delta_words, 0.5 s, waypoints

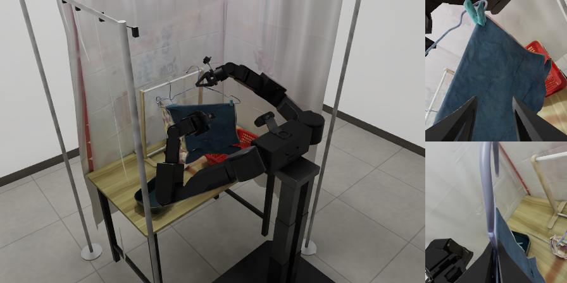R -71 796 1655, -90 36 -23, 3 59 80, 4. L -28 905 1496, 49 31 81, 40 75 -53, 43. Base. Camera 1343, 0 56 83, 100 0 0

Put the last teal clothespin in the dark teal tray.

R left 2 up 6 tipnear 1 close 4 L right 41 up 50 away 8 tipaway 1 cw 9 tipleft 9 open 1 B500500500
